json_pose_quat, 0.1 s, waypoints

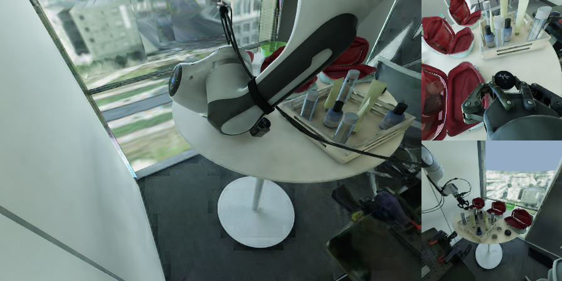R 545 225 66, 2 -74 -67, -98 11 -16, 55. Camera 146 562 500, 67 -26 -70, -43 -90 -8
{"arm": {"position": [0.545, 0.225, 0.066], "rotation": [0.249, 0.583, -0.704, 0.320], "gripper": 0.055}}

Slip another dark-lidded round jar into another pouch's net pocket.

{"arm": {"position": [0.559, 0.203, 0.076], "rotation": [0.201, 0.543, -0.761, 0.292], "gripper": 0.015}}
